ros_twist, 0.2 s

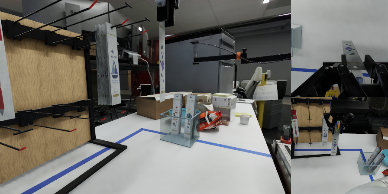R 331 96 389, 1 0 -100, -9 100 0, 33. Camera 191 398 267, 54 -83 -13, -84 -54 -2

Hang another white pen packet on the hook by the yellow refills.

twist: {linear: {x: 0.036, y: 0.048, z: -0.003}, angular: {x: 0.00, y: 0.00, z: -0.01}}
gripper: {position: 0.000}
